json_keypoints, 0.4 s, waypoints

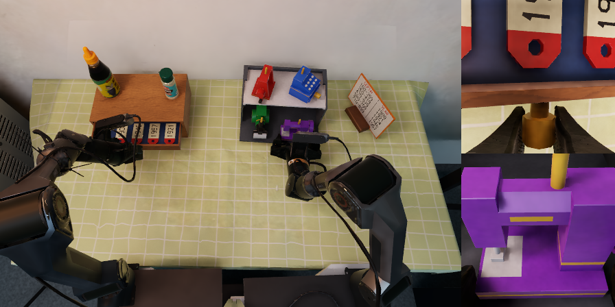R 409 -157 21, 85 -7 -52, -8 -100 0, 83. L 323 298 76, 28 -37 -89, 3 -92 39, 16. Camera -13 19 861, 40 2 -91, 2 -100 -1
{"right": {"points": [306.6, -148.3, 83.5, 412.7, -105.4, 20.7, 404.4, -208.1, 21.0]}, "left": {"points": [289.1, 342.4, 182.4, 323.4, 281.9, 82.9, 322.4, 315.0, 68.9]}}

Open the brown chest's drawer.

{"right": {"points": [306.4, -148.4, 83.3, 412.7, -105.6, 20.8, 404.4, -207.8, 20.9]}, "left": {"points": [270.6, 342.7, 181.7, 303.2, 289.2, 78.8, 302.8, 307.7, 71.1]}}
